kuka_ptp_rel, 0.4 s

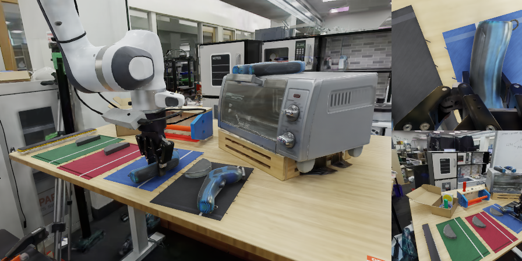R joints 0 7 2 -148 -1 156 15, 442 19 25, 0 0 -100, 23 97 0, 34. Camera -16 -410 305, 81 52 -28, 53 -85 -5

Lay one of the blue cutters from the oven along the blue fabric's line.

PTP_REL {A1 -0.14, A2 0.03, A3 0.14, A4 -0.02, A5 -0.04, A6 0.01, A7 0.03}
GRIP(0.0)
